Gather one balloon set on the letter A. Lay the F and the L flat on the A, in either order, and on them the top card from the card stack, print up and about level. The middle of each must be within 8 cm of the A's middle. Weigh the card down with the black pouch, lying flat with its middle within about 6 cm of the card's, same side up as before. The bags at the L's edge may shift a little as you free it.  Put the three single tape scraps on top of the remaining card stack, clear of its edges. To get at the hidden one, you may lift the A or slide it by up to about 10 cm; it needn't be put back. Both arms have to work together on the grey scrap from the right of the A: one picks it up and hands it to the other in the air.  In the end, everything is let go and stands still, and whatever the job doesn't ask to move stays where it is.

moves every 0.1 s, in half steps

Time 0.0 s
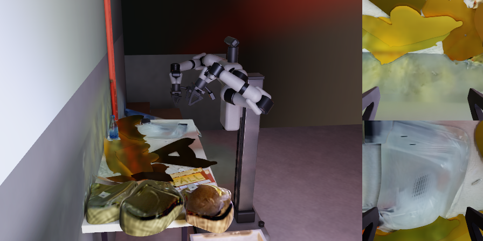C520 R492661764498600500511501401089e544599830 L510625654443582492515501401089e602619626

L499500499e500500500
L495498494503496500500e499502499
L489498488508492500500e497504500
L483494481513486502500e496506498
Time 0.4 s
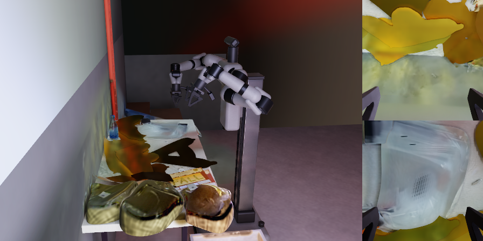C520 R492661764498600500511501401089e544599830 L509626653445583494517504402089e602619626

L476490473515482502500e493508498
L470492470520480504500e490510498
L467492463522476504500e490512498
L464492460527474503500e487514498
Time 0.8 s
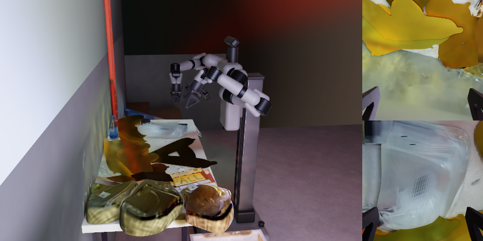C520 R492661764498600500511501401089e544599830 L504626647445584498531519407089e600621626

L460494455528472504500e485514498
L456496451531470505500e485516498
L453500451534468502500e482516498
L450504448535466500500e476516497
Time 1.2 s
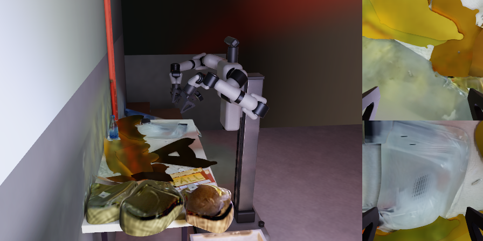C520 R492661764498600500511501401089e544599830 L495628638445584506550538422089e596624625

L449510449535466500500e475518499
L446516449537464499500e473520500
L443524452538464498500e470520500
L441530456538466498500e466520501
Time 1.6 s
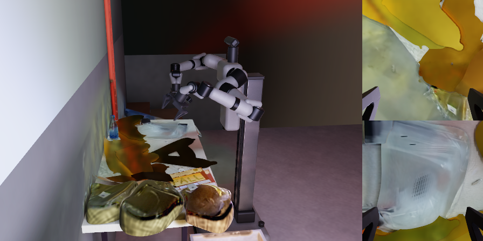C520 R492661764498600500511501401089e544599830 L484634628446583515568553450089e591628625

L441538461539466495500e463520501
L441546470536468492500e459518502
L440552481533470489500e456514502
L438556494533470486500e453514505
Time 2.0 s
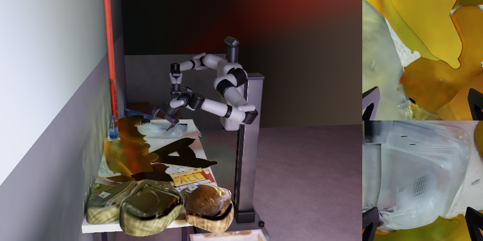C520 R492661764498600500511501401089e544599830 L473648624450583525582554481089e583632625

L439560504530472486500e452512506
L441564515526474484500e450510507
L445568528524478481500e449506509
L448568541521480478500e447502510
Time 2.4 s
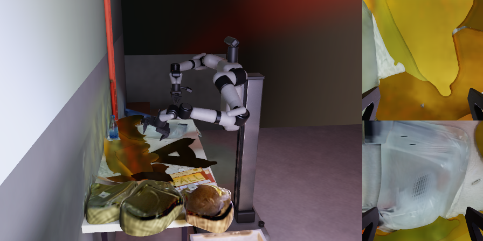C520 R492661764498600500511501401089e544599830 L463665629459585533591542505089e573634627

L452566548515482478500e446500511
L457564554511484479500e447498513
L464562559505486479500e448494514
L473560562501490477500e448492514
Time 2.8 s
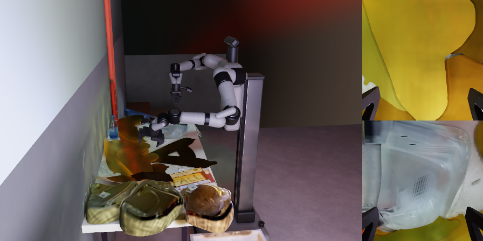C520 R492661764498600500511501401089e544599830 L457682642472589536596523517089e563633629

L477552564498492480500e450488516
L483546559494492481500e452486516
L490544555490494482500e455484516
L496540549485496484500e457482517
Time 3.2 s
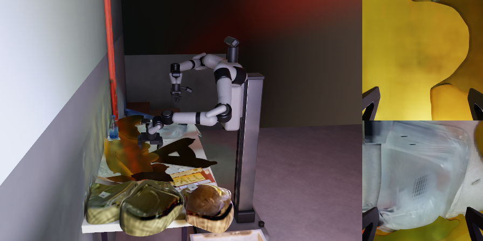C520 R492661764498600500511501401089e544599830 L457695655486594530598508520089e554631633

L501534543482498486500e461482516
L501526534482498489500e462480515
L501522526481498490500e465480515
L503518519479500492500e468482515
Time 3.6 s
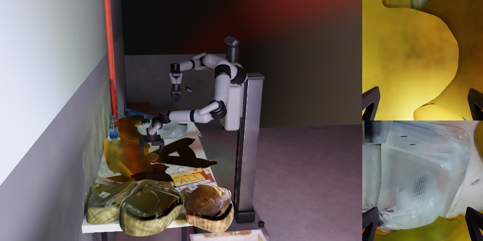C520 R492661764498600500511501401089e544599830 L460703662497598518598500519089e547628636

L502514514480500496500e472482514
L501510510482500498500e477482513
L500506503482500498500e478484512
L499502501483500499500e482486510
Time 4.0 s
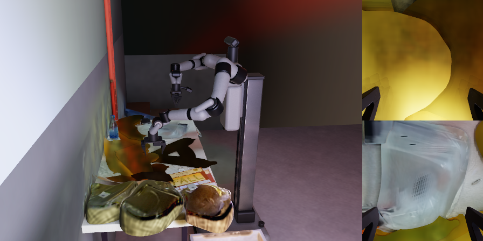C520 R492661764498600500511501401089e544599830 L463706664501600506598498518089e543625638

L497500500487500501500e485488508
L497500497490500501500e491492505
L495498494493500501500e494494503
L495496497e496496501
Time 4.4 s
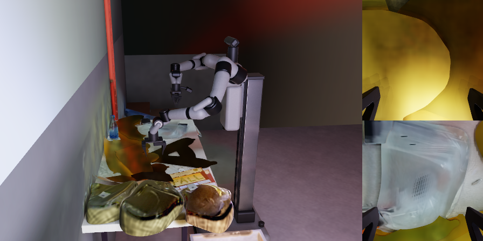C520 R492661764498600500511501401089e544599830 L463707664502600500598498518089e541624639

L496494498
L496496498
L497496500
L497496500
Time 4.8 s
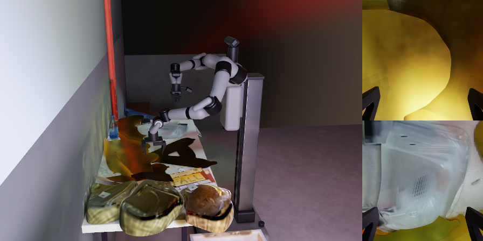C520 R492661764498600500511501401089e544599830 L463707664501600500598499518089e541624639

L497498500
R497504497500502500500e499504499
R491514487496506498500e493518495
R482530474492512497500e485538489
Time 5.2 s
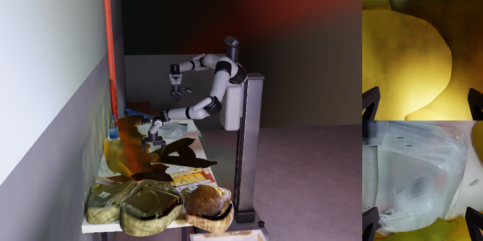C520 R491663762499600498508498400089e543601829 L462707664501600500598499518089e541624639

R473544457489518497500e477556480
R472556439489520494500e470570470
R478566418489518491500e463578458
R484574399491516490500e458582444
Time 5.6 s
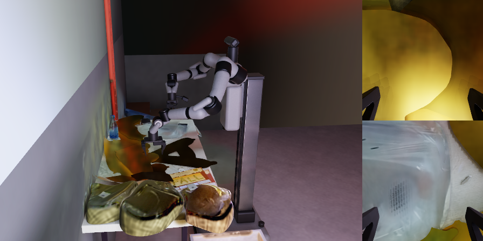C520 R487676749505599491494491401089e537615822 L462707664501600500598499518089e541624639

R495578381493512490500e454580431
R509578366498508491500e452576417
R522572357500502494500e453566408
R533560352503496497500e453554400
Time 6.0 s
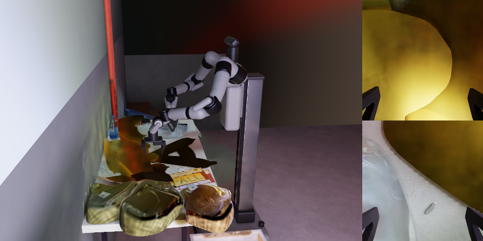C520 R491694723511599490488492401089e528629806 L462707664501600500598499518089e541624639

R539550355505492503500e457542396
R543536362508488509500e462532395
R541526378508486512500e470520401
R535516396508488515500e475510412
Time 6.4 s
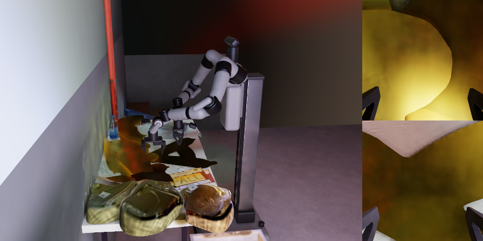C520 R501703698507600496496497400089e522636786 L462707664501600500598499518089e541624639

R527508416506490516500e481504425
R519502437504492513500e487500444
R506498465502494509500e492498467
R498498489503498506500e495498486
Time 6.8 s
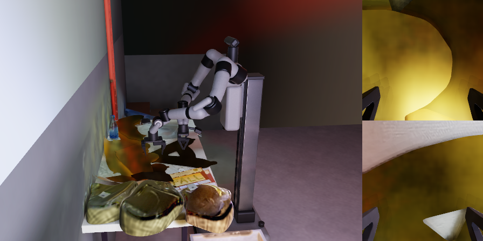C520 R505703686501600498501498400089e519636776 L462707664501600500598499518089e541624639

R496500501
R498504504
R497502505
R497502505
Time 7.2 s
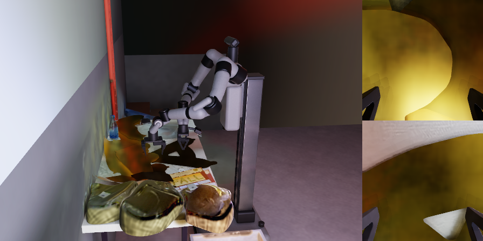C520 R504703686500600498501498400089e519636776 L462707664501600500598499518089e541624639

hold
hold
hold
R501504501500500500485 L501502501500500500479
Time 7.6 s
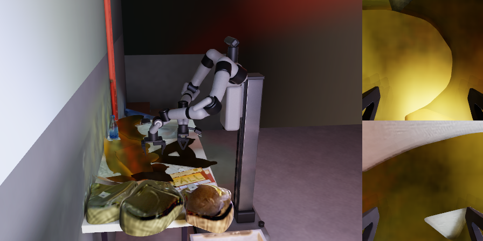C520 R504703687500600499501499400085e519636776 L462707664501600500598499518084e541624639

R501508501500500500485 L503504500500500500479
R504510502500500500493 L504506502500500500490
R504510499499500499486e487480498 L504506502500500500480
R504508499499500499486e486476496 L504506504501500499480
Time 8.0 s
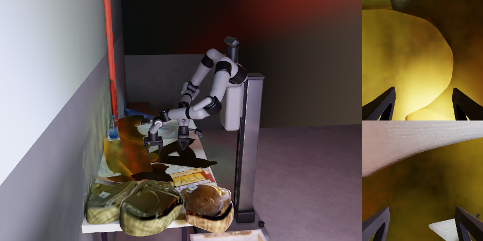C520 R505706688499600501501501400062e518635776 L462707664500600499598500518051e541624639

R499504499497500500493 L504508504501500499490
R503500492496500498486 L507510505501500499480
R506504492496500498486 L505510503500500500480
R507506493496500498493e493488495 L505510503500500500490
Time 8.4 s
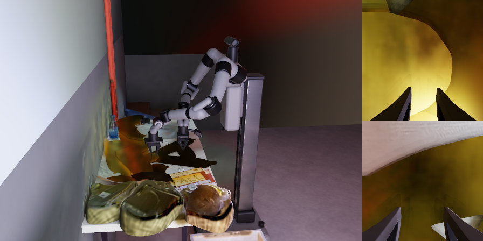C520 R505707689499600501501501400043e517633776 L463708665500600499598500518024e541624639

R507508493e492486494 L505506503
R502504493 L504504502
R501502489 L504504502
R505504490 L503504503
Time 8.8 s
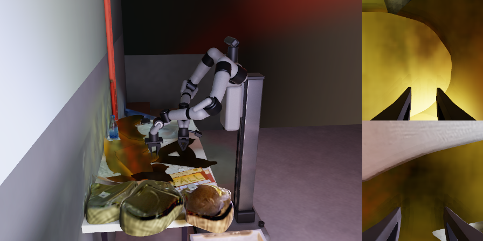C520 R505709689499600501501501400043e517632775 L463708665500600499598500518025e541624639

R505504490 L503502500
R505506490 L501502501
R506506492e495492494
R509508492e495492494
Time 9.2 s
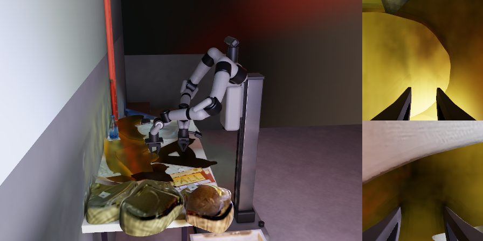C520 R505710689499600501501501400043e516632775 L463709665501600499598499518025e541625639

R505506493
R500500500500500500500
R500500500
hold
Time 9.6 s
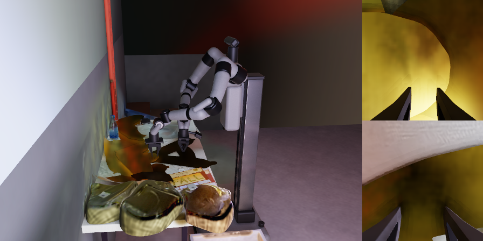C520 R505710689498600501501501400043e516631774 L463709665501600499598499518025e541625639

hold
L500504500
L500508500
L500512500
L499510499
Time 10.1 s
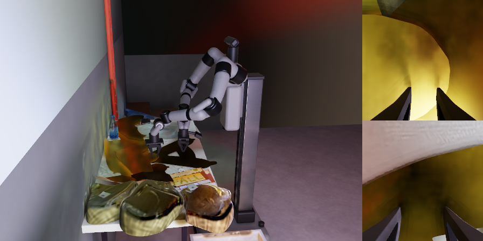C520 R505711689498600501501502400043e516631774 L464710665501600500598499518025e541626640

L499508499
L499508499
L499508499
L499508499
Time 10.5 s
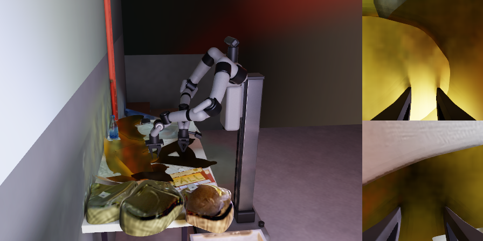C520 R505711689499600502501502400043e516631774 L463712665501600499598499518025e541626640

L500500500
L500500500
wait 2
R501502499 L501504499
R500506500 L500506500
R503506503 L503504503500498500500
R505504509 L507504505
R512504513 L510504508500494500500
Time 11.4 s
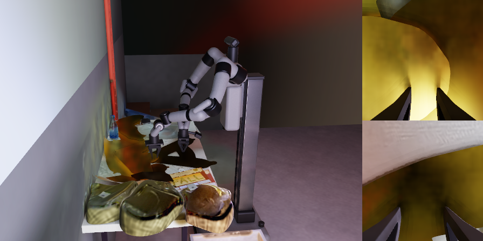C520 R505711689499600501501501400043e516631774 L463712666500600499598500519025e541627641

R515506519 L510504508
R516506524 L512504508501496499500
R509506519 L510504505
R508506517 L510504505
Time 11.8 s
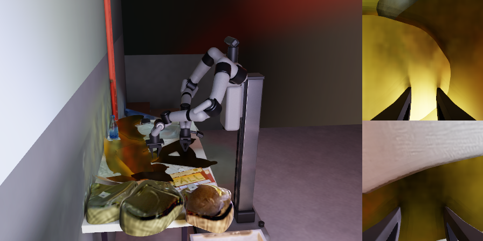C520 R508710690499600500501500400043e516631777 L464712667500600499598501521025e541627641

R510504518 L510504505500496497500
R512506522 L511504506
R510508520 L511504506
R508506517e497488508 L511504506
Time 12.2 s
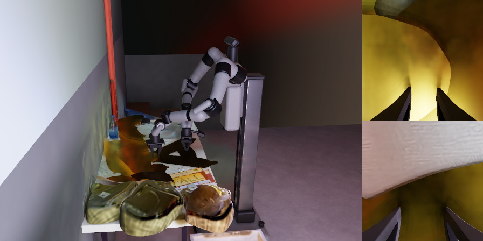C520 R509710692499600499501499400043e517630779 L464712667500600499597500523025e541627641

R506506519e497488508 L511504506501498499500
R506506519 L511504506
R506506519 L511504506501496499500
R509506519 L511504503
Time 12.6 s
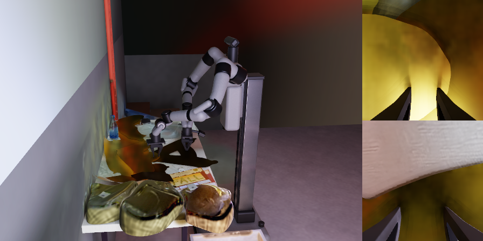C520 R510710693499600499501499400043e516629780 L465711669500600500597500524025e541628641

R509506519 L510504502
R508506517 L508504500
R509506516 L508504500
R509506519 L510504502499496499500
